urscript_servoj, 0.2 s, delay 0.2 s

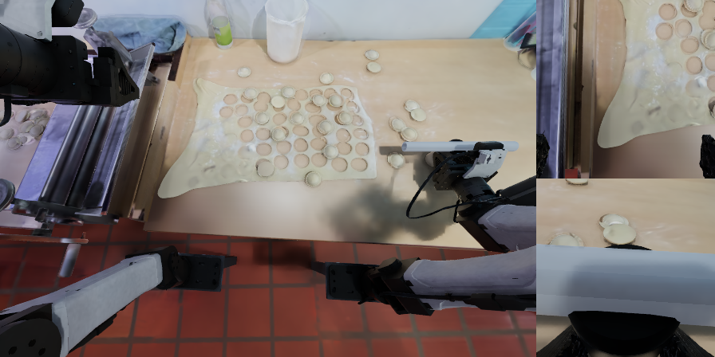R joints -53 105 28 46 -51 -29, 318 -437 48, 94 3 -35, 6 -100 6, 43. L joints 12 76 99 -85 6 9, 270 270 310, 47 0 -88, 1 -100 1, 94. Camera 54 3 553, 34 4 -94, 5 -100 -3
servoj([-0.9247, 1.8409, 0.4915, 0.7942, -0.8888, -0.5120]) # right
rq_move(139) # right
servoj([0.2018, 1.3311, 1.7315, -1.4849, 0.1022, 0.1631]) # left
rq_move(0) # left

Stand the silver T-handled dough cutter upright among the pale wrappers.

servoj([-0.9156, 1.7895, 0.5330, 0.4789, -0.8167, -0.5152]) # right
rq_move(26) # right
